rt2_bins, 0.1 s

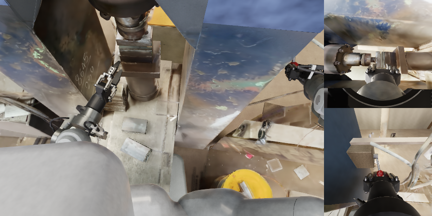R 425 -599 444, 69 -14 -71, -20 -98 0, 32. L 466 -32 443, 86 -50 -10, -11 1 -99, 50. Camera 73 -137 1192, 31 -3 -95, -9 -100 0

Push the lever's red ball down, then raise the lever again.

0 127 128 130 129 132 128 195 128 128 128 128 128 128 112
